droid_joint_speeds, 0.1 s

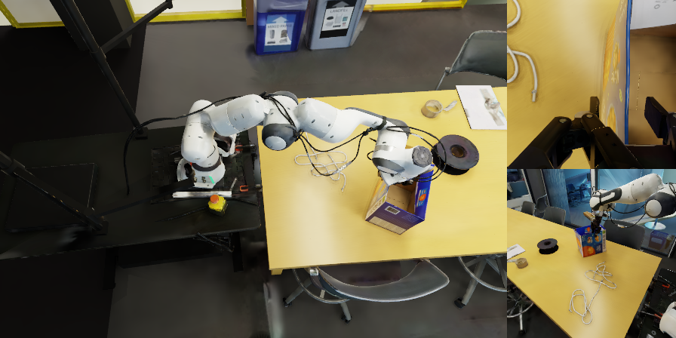R joints -11 51 -8 -64 21 116 92, 763 -170 208, 11 21 -97, 88 -47 -1, 46. Camera 148 -702 1449, 4 45 -89, 100 -8 0

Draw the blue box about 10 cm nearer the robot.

[0.01, -0.02, -0.01, -0.03, -0.01, 0.02, 0.00, 0.94]
